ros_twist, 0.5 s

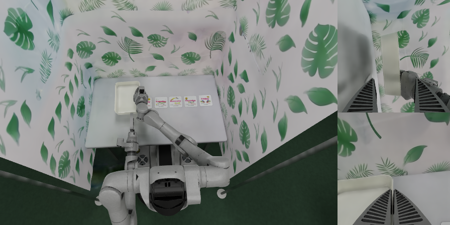R 724 168 107, 87 12 -47, 4 -98 -18, 4. L 486 218 105, 100 0 10, -10 -10 99, 88. Camera -145 5 1351, 47 -3 -88, -5 -100 1

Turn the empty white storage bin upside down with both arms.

right_twist: {linear: {x: 0.060, y: -0.068, z: 0.021}, angular: {x: 0.03, y: 0.00, z: -0.05}}
right_gripper: {position: 0.000}
left_twist: {linear: {x: 0.072, y: -0.070, z: 0.001}, angular: {x: -0.08, y: -0.18, z: -0.12}}
left_gripper: {position: 0.088}
